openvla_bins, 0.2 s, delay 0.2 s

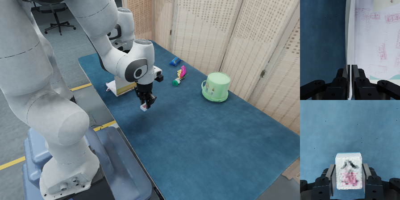R -24 20 871, 1 74 68, 71 47 -52, 30. L -117 -164 988, 1 73 69, -62 -54 58, 3. Camera 692, -1 -73 -68

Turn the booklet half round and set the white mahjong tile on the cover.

128 128 128 128 128 128 44 127 127 129 128 128 128 60
